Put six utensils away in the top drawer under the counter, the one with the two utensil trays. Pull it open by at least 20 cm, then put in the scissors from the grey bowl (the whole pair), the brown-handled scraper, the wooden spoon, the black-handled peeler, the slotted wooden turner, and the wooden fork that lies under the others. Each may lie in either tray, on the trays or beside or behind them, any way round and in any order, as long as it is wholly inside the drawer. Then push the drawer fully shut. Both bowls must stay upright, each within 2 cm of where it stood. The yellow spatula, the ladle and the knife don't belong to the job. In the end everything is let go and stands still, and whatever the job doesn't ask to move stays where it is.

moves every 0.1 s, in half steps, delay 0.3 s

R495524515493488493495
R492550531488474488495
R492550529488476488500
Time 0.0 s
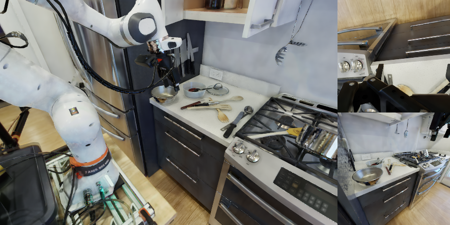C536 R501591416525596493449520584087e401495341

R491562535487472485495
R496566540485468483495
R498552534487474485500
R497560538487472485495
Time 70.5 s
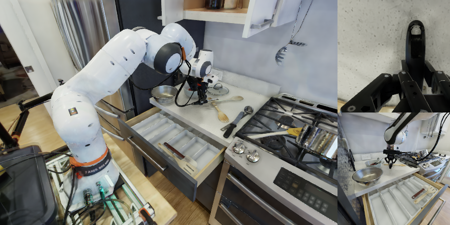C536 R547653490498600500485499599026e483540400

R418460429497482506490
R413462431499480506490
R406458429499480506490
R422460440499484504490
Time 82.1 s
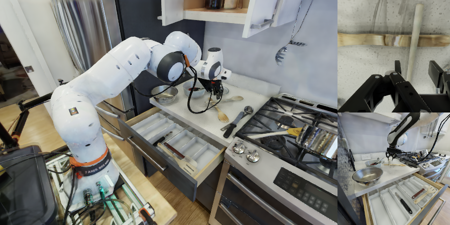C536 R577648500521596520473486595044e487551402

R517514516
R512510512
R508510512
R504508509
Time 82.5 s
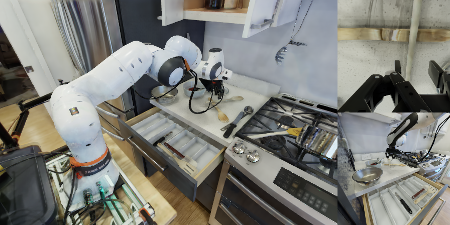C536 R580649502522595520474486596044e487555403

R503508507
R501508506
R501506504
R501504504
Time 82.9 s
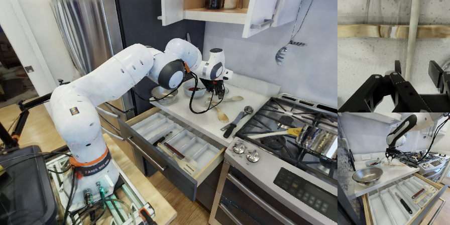C536 R581649503522595520475485596044e487558404

hold
hold
hold
hold
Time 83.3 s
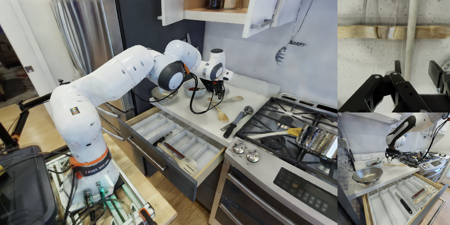C536 R581650503521595521475484596044e487560405

hold
hold
R508514501505502497500
R515526505507502493500
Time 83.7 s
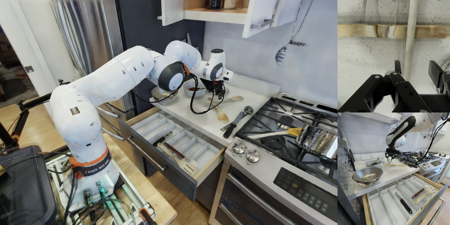C536 R581650504521595521474484595044e487561405

R515538507507502493500
R512544510507502495500
R508540512505502497500
R510532514505502495500
R508522514505502495500
R508516514505502495500
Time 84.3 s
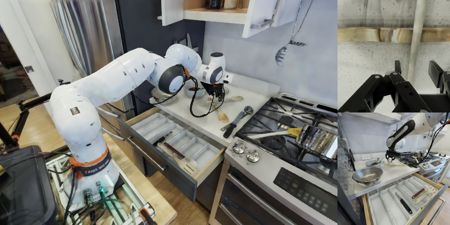C536 R582655503522595522475484595044e488564405

R506510509505502495500
R507506507505502495500
R505504505505502497500
R503504505505502497500
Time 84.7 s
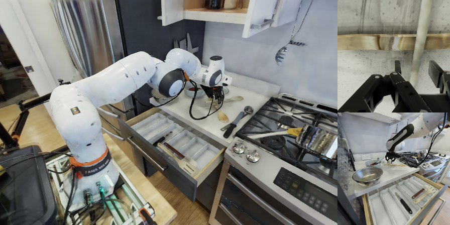C536 R582659504522595522475484595044e487567406

R503504505505502497460
R503502505505502497460
R503502505505502497460
R503500505505502497467
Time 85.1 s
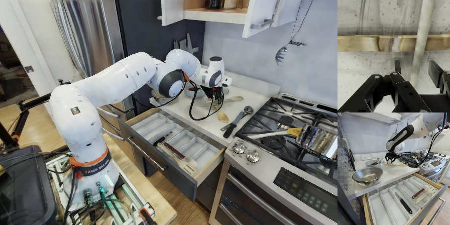C536 R582660504522595523475483595043e487568406

R502500502503502496476
R500502500500502498485
R499500496500502500489
R499500496500502500489
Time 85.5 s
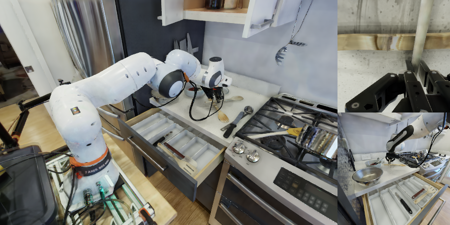C536 R582660505523594524474482595012e487568406

R487466485498510502489
R475432473496516501490
R456418455491522502490
R440412440489524502490
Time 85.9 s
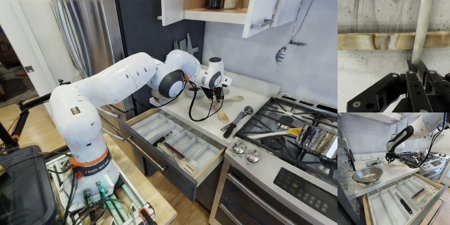C536 R583660505524594525475481595010e487567406

R426420427487526502490
R435442435489518502490
R428458429489518502490
R425468425491520502490
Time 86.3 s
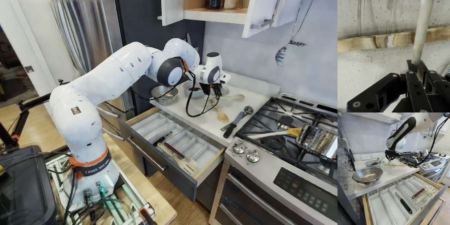C536 R579652502526594522486481597010e486555405

R418472419489524502490
R431474436492518500490
R426470437492518500490
R425470435492520499490
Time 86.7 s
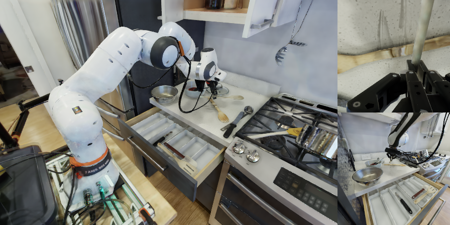C536 R571647494527595516498484599010e481539403

R418472427492522499490
R432474442494516499490
R428472441494516501490
R426472439494518501490
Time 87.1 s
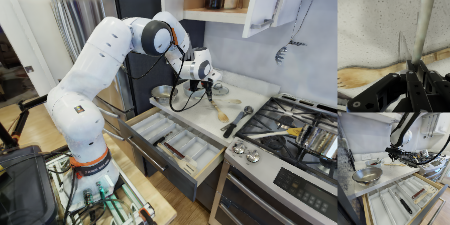C536 R562646485527596509509488599010e475529401

R421470432494522499490
R434472449494516499490
R433472446494516499490
R429472444494518499490
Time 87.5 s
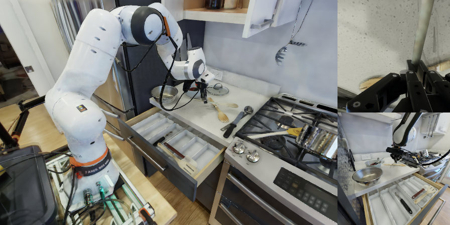C536 R553645477527596504520490598010e469521399

R423472436494522499490
R436474449494516499490
R432472448494516501490
R431472444494518501490
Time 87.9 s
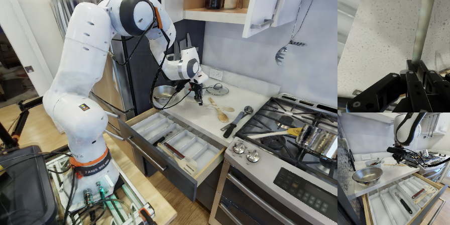C536 R544643469527596499531493595010e463514397

R425472435492520500490
R437472445492516500490
R435472445492516500490
R432472440492518500490
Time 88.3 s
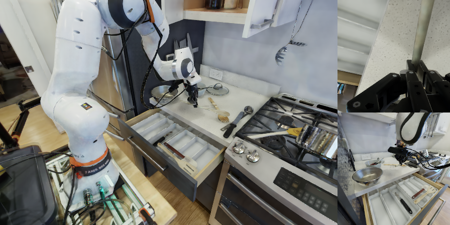C536 R535642461526597495541494591010e457509393

R425474433490522500490
R439474446490516500490
R439486448492516499490
R439500446492516499490
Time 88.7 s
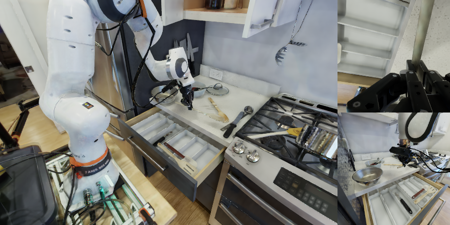C536 R526641453524597490551496586010e452504389

R432512438490518500490
R448508453492514500490
R458522464492510499490
R467536469494508497490
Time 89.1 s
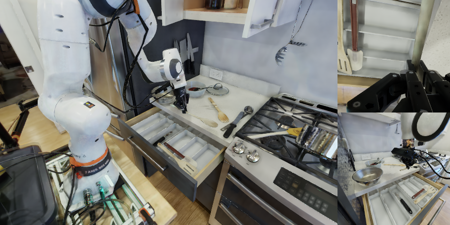C536 R517642445522597485560499580010e449501386

R467554469494508497490
R477546481496506497490
R485560491
R492572500498500498490
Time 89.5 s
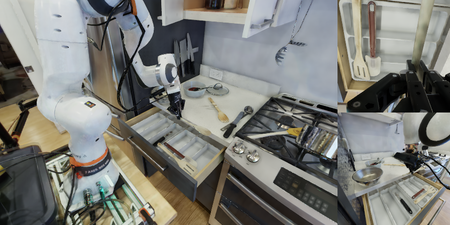C536 R509648438520596481566502575010e448501385

R494586501498500498490
R497572504
R499576504496500497490
R501580506
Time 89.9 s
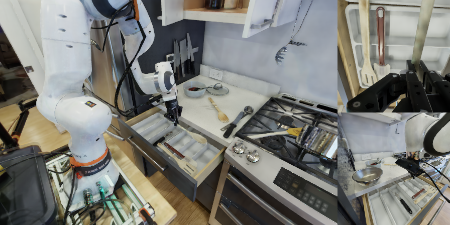C536 R505657434519596479569502573010e449503389

R502584511
R506572513498498498490
R509568516
R511560518e508552554
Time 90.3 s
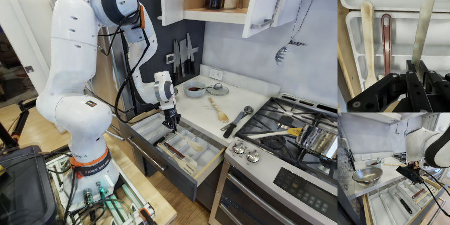C536 R503668431518596478571503571010e452509396

R513554519499496496490e505548550
R511548518
R508542520498498498490
R510534520
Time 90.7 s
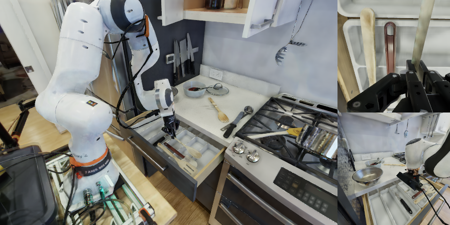C536 R501677430517596478571503570010e455515403

R510530520
R510528520
R508526520
R508526520
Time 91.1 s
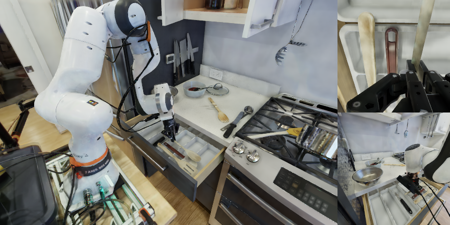C536 R501683429517596477572504570010e455519407

R508522520
R510516520
R510512522
R510508522
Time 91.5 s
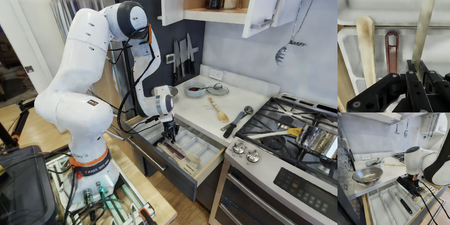C536 R501686429517596477572504569010e456521409

R510508522
R510508520
R509508518
R506506511
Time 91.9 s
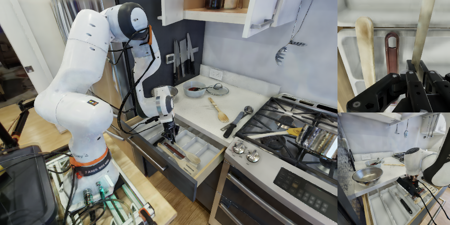C536 R501686429517596477572504569010e456522410

R503504505
hold
hold
R499496496
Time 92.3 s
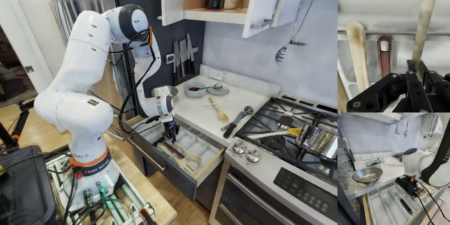C536 R502687432518596478571503570010e456523411

R499496496
R499496496
R499496496
R499496496
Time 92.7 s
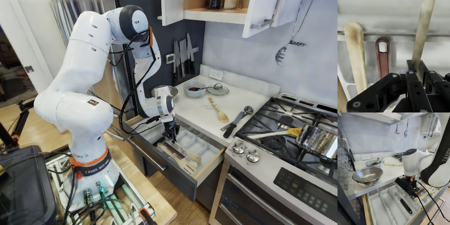C536 R502688432518596478571503571010e456524411

R499496496
R498496498
R498496498
R498496500
R498496500
R498496500
R498496500
R498496500
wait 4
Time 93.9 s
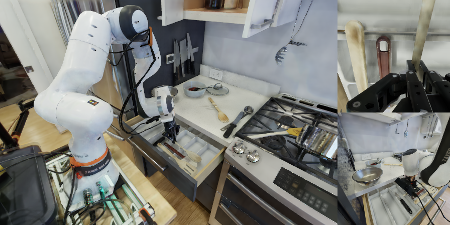C536 R502688432519596477571503571010e456524411

hold
hold
hold
hold
hold
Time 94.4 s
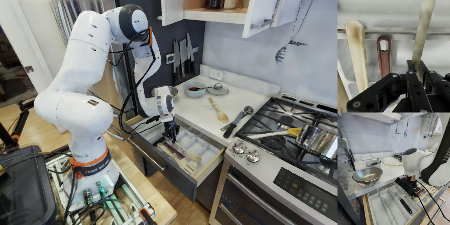C536 R502687432518596477571503571010e456523411

hold
R502500500500502500514
R502500500500502500514
R502498500500500500514
R500498500498500500507
R502464502500502500500
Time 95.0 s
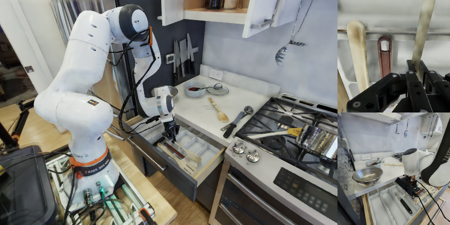C536 R502687432518596477571503571014e456523411

R505430505
R507388507502504500500
R507358505
R511344506504504503500
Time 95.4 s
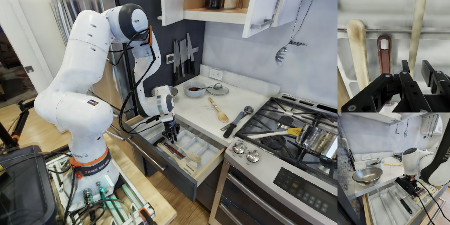C536 R502686432518596477571503570024e456521409

R511342508505506505500
R528358524509510506500
R544376537511512508500
R558418548511514508506
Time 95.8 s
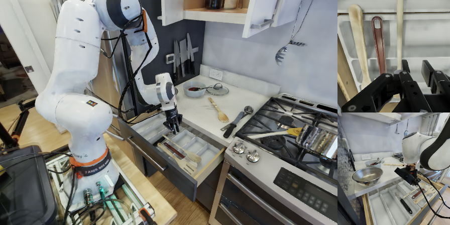C536 R506667434519595477573501568024e453510398

R568452558509514508506
R573480565509514508505
R576502571509514508500
R581518577509514508500
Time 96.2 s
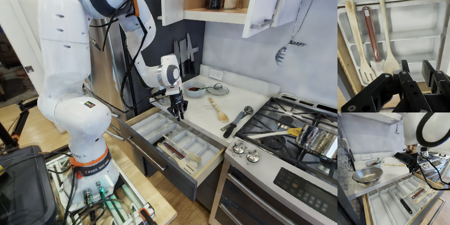C536 R513647438517597481579499562028e449502386

R585528579509514508500
R563532563505508507500
R565532565505508507508
R568530568507510507508
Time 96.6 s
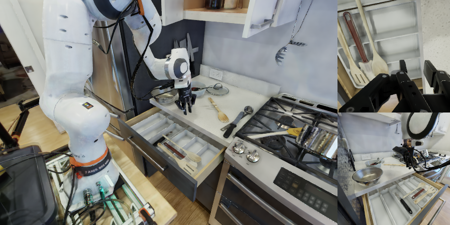C536 R523642446514598485584497555031e452503388

R577526578509512508506
R561526563507508507500
R565528565507508507500
R568530570507510507500
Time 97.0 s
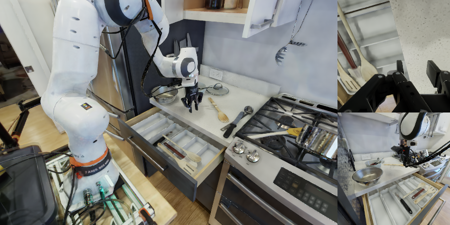C536 R532643452512598487587496549039e458508392

R578528580509512508500
R563528567507508505500
R564530569509508506508
R568532572509510508508
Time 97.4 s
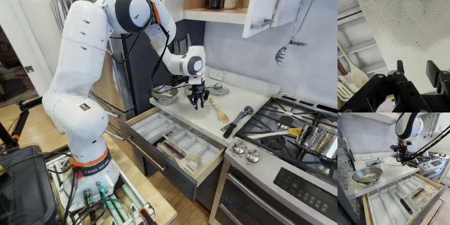C536 R542643459510599489590496543038e463514396

R576530580511512508506
R562530569509508506500
R564536571509508506500
R567538576509510506500
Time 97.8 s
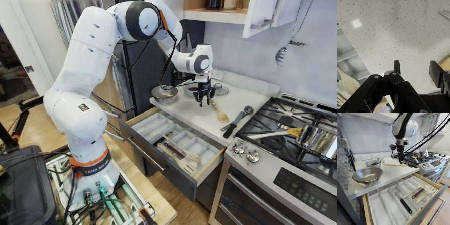C536 R551642465508599492593496537046e468520399

R570538581511512508500
R559538572511512506500
R552544567509512506506
R543550563509510506506
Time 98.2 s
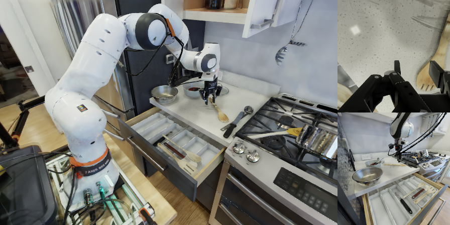C536 R560642471506600495595496531046e473528402

R537550562509510504505
R532548557509508504500
R527546552507508503500
R519542548507506503500
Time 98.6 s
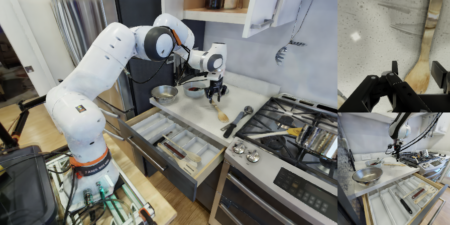C536 R568644476505600497597496526052e479537404

R516538546507504503500
R514538545507504503500
R512538543507504505500
R511538541507504505500
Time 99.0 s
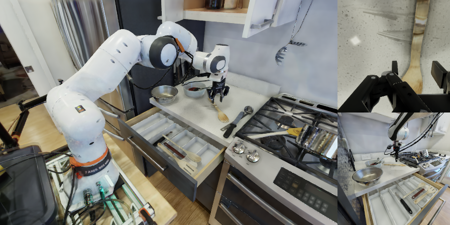C536 R572646480504600499597496522052e481545405

R505536538507502503500
R501534535506502503500
R496532534506500503500
R492530531506500503500
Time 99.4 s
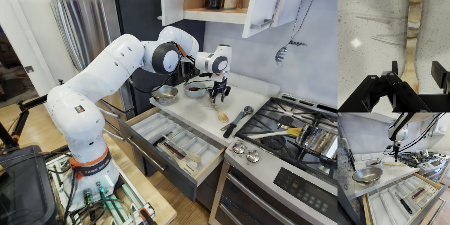C536 R574647481503600500598497520052e483549406

R492528531506500503500
R490528529506500503500
R493526525
R498518520
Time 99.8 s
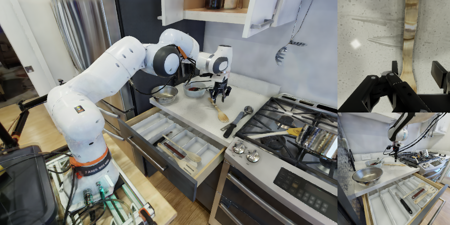C536 R575648482503600500598497519052e484552406

R501506515
R503498507
R504492501
R503492496
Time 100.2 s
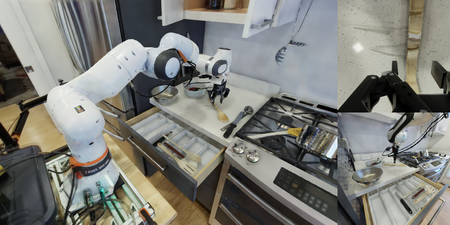C536 R574652485501600502598498519052e484555407

R501496494
R499498494
R497500495
R497500495
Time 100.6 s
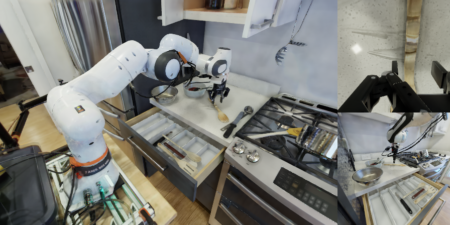C536 R574652486502600503598497519052e484557407

R496500497
R497500495
R497500495
R497500495
R496500497
R496500497
R496498497
R498498498
R498496500
R498496500
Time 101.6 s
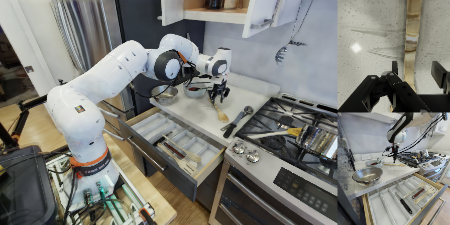C536 R574652486502600503598497519052e484556407

R498496500
hold
hold
hold
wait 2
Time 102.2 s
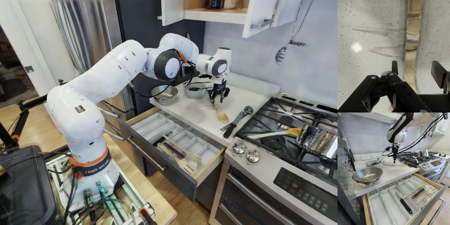C536 R574652485502600502598497519052e484556407

hold
R503514505
R507526507
R507540507
R509550508
R510550510
R514546513
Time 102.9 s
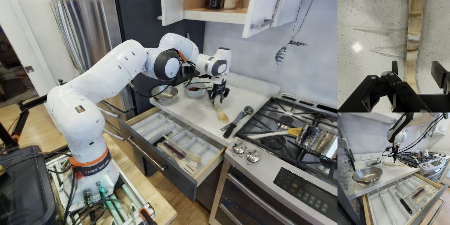C536 R574652485502600502598498519052e484556407

R517536516
R519530518505500495500
R517522518505500495500
R517520516505500495500
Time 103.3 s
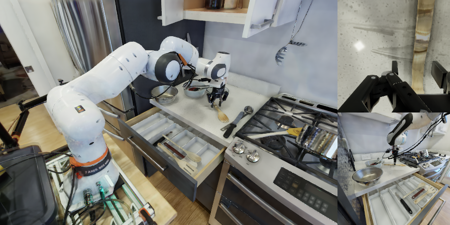C536 R572658484500600500598500519052e484558408

R515516515505500495500
R514516513
R512516512505500497460
R512516512503500496460
